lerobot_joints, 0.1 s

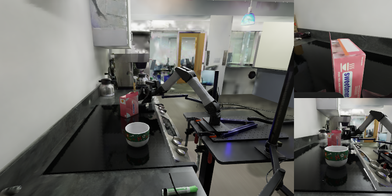R joints -47 135 88 26 -79 -20, 470 -268 84, 84 54 -7, 54 -84 -1, 73. Camera 500 814 441, -7 -95 -29, -100 8 0
{"j1.pos": -47.4, "j2.pos": 134.9, "j3.pos": 88.3, "j4.pos": 25.9, "j5.pos": -79.5, "j6.pos": -19.9, "grip.pos": 98}

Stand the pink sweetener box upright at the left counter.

{"j1.pos": -46.5, "j2.pos": 135.9, "j3.pos": 89.3, "j4.pos": 31.0, "j5.pos": -78.4, "j6.pos": -14.9, "grip.pos": 100}
